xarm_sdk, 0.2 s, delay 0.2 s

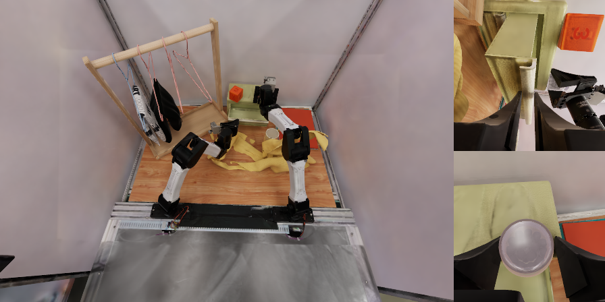R 643 -187 193, 94 -15 -31, -16 -99 0, 76. L 504 -19 127, 99 -13 -10, 9 -2 100, 16. Camera -195 11 954, 51 2 -86, 3 -100 -1
right.set_servo_cartesian([642.5, -186.7, 193.1, -179.8, -72.1, -9.5])
right.set_gripper_position(735)
left.set_servo_cartesian([503.9, -18.7, 126.9, 95.5, -0.4, 82.3])
left.set_gripper_position(159)

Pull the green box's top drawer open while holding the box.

right.set_servo_cartesian([645.5, -187.3, 213.2, -183.9, -85.5, -5.8])
right.set_gripper_position(744)
left.set_gripper_position(0)
